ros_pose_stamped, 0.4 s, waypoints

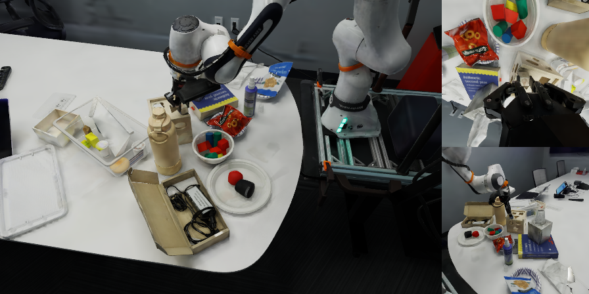R 591 143 164, 16 -15 -97, 71 70 1, 29. Camera 319 928 857, 11 -66 -74, -99 -16 0
pose: {position: {x: 0.5911, y: 0.1425, z: 0.1640}, orientation: {x: 0.382, y: 0.917, z: -0.040, w: 0.106}}
gripper: {position: 0.0290}

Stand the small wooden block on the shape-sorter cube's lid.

pose: {position: {x: 0.5990, y: 0.1431, z: 0.1623}, orientation: {x: 0.380, y: 0.919, z: -0.038, w: 0.099}}
gripper: {position: 0.0001}
